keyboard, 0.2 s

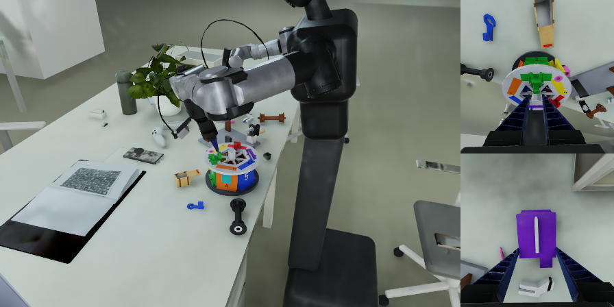R -11 791 1681, -23 97 12, 43 -1 90, 78. L -54 677 1093, 25 97 6, -25 0 97, 27. Camera 834, 0 54 84, 100 0 0

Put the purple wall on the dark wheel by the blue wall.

R> x14
